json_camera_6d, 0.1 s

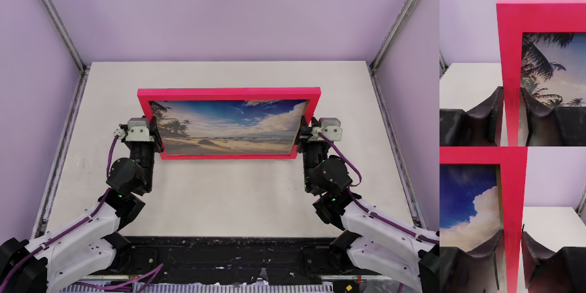R 231 -68 848, 2 -94 34, 100 1 -5, 21. L -185 -70 848, 0 -95 32, 100 0 -2, 20. Camera 968, -1 -50 -86
{"right": {"position": [0.231, -0.068, 0.848], "rotation": [-0.041, -0.336, -0.941, 0.999, 0.009, -0.046], "gripper": 0.021}, "left": {"position": [-0.185, -0.070, 0.848], "rotation": [-0.016, -0.324, -0.946, 1.000, -0.002, -0.016], "gripper": 0.020}}

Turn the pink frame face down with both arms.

{"right": {"position": [0.236, -0.068, 0.822], "rotation": [0.020, -0.176, -0.984, 1.000, 0.024, 0.016], "gripper": 0.000}, "left": {"position": [-0.188, -0.072, 0.822], "rotation": [-0.075, -0.151, -0.986, 0.997, -0.035, -0.070], "gripper": 0.000}}
